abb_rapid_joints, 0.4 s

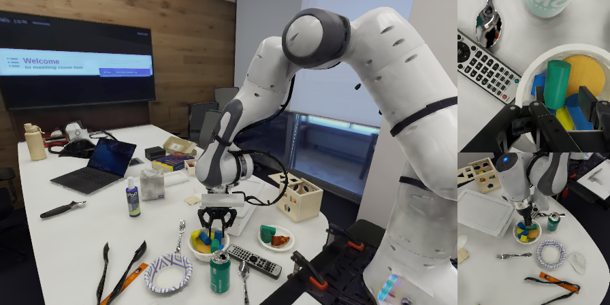R joints 14 40 0 -123 20 156 30, 502 142 100, -12 13 -98, 58 81 4, 42. Camera -35 572 662, 70 -62 -34, -66 -75 2
MoveAbsJ [14.1,40.0,0.0,-122.9,20.1,156.4,29.5], vmax, fine, tool0;
g_MoveTo 42.1;

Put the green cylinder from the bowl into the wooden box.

MoveAbsJ [13.7,45.3,0.9,-119.6,20.5,158.6,29.1], vmax, fine, tool0;
g_MoveTo 41.8;
